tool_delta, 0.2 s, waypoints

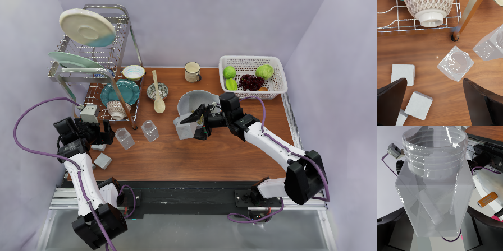R -2 707 379, -93 37 7, 28 80 -53, 57. L -352 786 399, 12 60 79, 99 -7 -11, 80. Camera 965, 1 88 48, 100 -1 0

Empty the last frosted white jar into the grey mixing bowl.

R492517523512516467459 L511529498512500497501
